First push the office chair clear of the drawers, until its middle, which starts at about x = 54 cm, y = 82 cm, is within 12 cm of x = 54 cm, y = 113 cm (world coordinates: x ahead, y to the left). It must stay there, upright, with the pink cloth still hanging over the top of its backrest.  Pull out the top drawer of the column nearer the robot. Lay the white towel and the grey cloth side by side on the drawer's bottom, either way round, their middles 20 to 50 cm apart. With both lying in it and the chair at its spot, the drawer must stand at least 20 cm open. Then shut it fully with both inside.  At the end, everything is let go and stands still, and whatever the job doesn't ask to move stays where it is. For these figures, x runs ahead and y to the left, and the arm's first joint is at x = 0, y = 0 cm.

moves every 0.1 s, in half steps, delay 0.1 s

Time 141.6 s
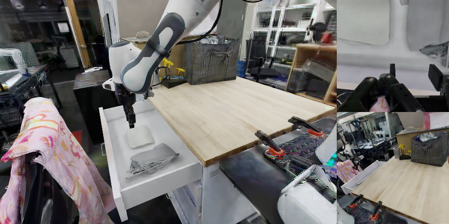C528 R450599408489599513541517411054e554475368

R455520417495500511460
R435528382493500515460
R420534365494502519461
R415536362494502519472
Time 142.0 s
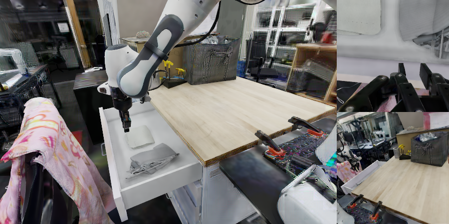C528 R445601397486598510542515411024e552477366

R413536365492502520482
R416538373494504519492
R419542381493504517500
R426552391495504514500
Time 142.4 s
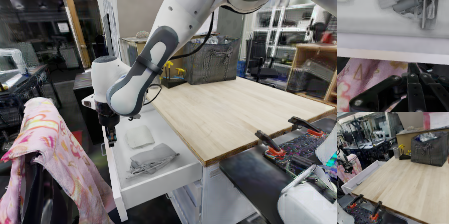C528 R434606376479597506541515410001e548482359

R430560395494502512500
R443574425496502508500
R457584454499504506500
R477588485
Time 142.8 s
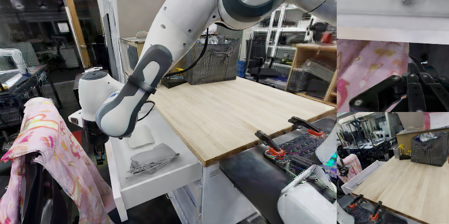C528 R428614361476597503541513410001e543491353

R491588504504504502500
R503566515
R510542520506502501500
R517518520
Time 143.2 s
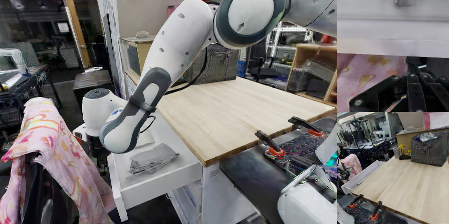C528 R429627360478598503541512409001e541501353

R522502521504500499500
R531496522506500498500
R543496526506500495500
R561496530507498490500
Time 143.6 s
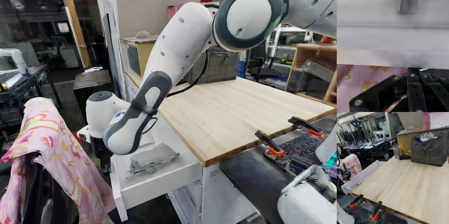C528 R430629362479598503540512409001e542502353

R578496540508498484500
R591496548510498480500
R603498554512498476500
R613498561513498471500
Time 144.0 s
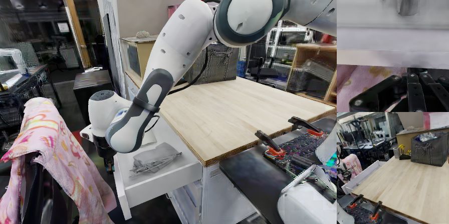C528 R434629365482598504540511409001e542499354

R621498566514498468500
R625496568515496467500
R625494568515496467500
R629494570517496466500
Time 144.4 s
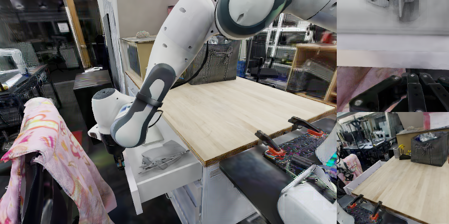C528 R445630371494600508541510409001e543495355

R635492571517496466500
R637492574518498463500
R639490577518498460500
R640490579517498458500
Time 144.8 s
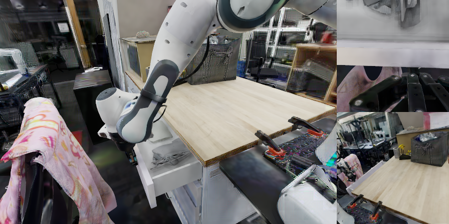C528 R458631378509599513543508410001e543492355

R639490580518498457500
R634488581518498457500
R632488580520496459500
R625488578518496460500
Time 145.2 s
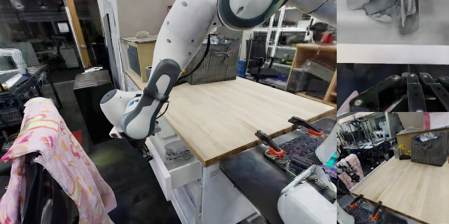C528 R474632386528595517543504410001e544491356

R620490574516498461500
R612490570516498464500
R607494566514498465500
R597494563513498471500
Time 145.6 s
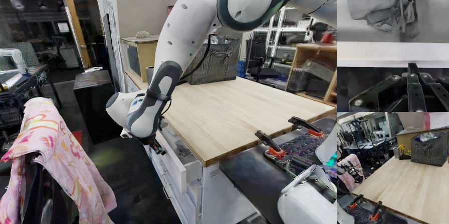C528 R489632394544588520542500409001e544492357

R589494559511498475500
R577494556512496482500
R571494550511496487500
R568492547509496491500e512472516
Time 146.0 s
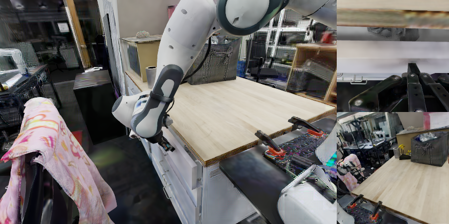C528 R499632400553582522541498409001e544493358

R570490546507496493500e513468518
R572488545506496495500
R575486542506496495500
R562486534506496498500
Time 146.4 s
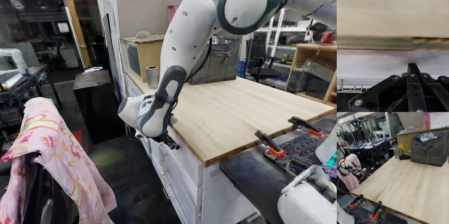C528 R505633404556580523542498409001e545492359

R548484525506498498500
R541482522506498498500
R541482522506498498500
R541482522506498498500
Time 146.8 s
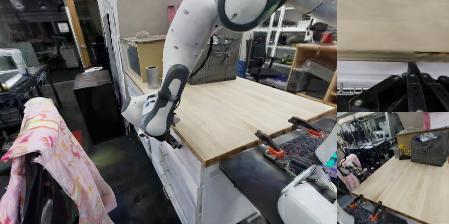C528 R507633405555580523542498409001e545491360

R541482522505498496500
R541482522506498495500
R541482522506498495500
R513478508506498495540
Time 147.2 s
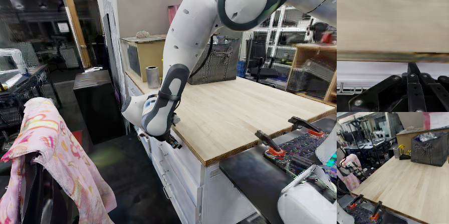C528 R507633405555580523542498409001e545491360

R485474496506498495540
R458464483506498495540
R431458476506498498540
R415440470507496503540
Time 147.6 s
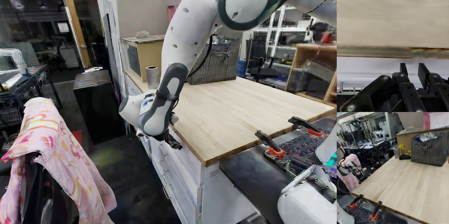C528 R505630403556579524542497409029e545491359

R410426471507496507540
R419404477508494511540
R430382481508494514536
R441364486508494514526
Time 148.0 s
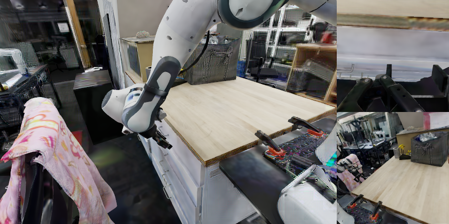C528 R491621399552581528546501411067e544489355

R447352489508494514517
R471390491507496510507
R495432494505496504500
R516470496
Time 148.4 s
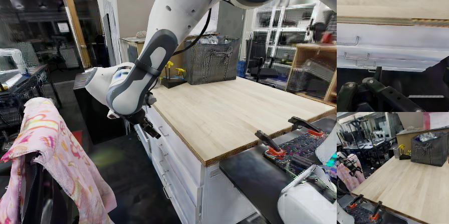C528 R481603397545584531547507412089e546480353

R523492498
R522498499
R516494501
R510490503
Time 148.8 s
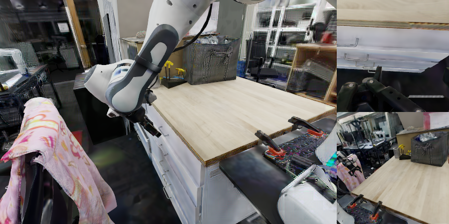C528 R482602397546583531547506412089e547478352

R505488504
R500490503
R498494501
hold
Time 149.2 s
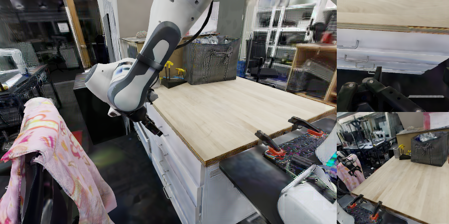C528 R483601397546583532548507413089e548476352

R498504501
R498506504
R498506504
R498504504
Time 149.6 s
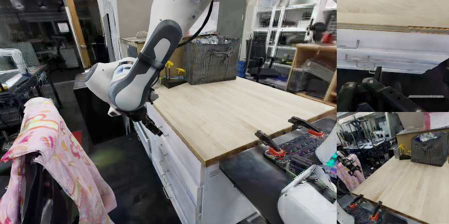C528 R483600397545583532548507413089e548476352

R497504502
R497504502
R496504501
R496504501
R496504501
R496504501
R497504502
R496502501
R496502501
R496500501
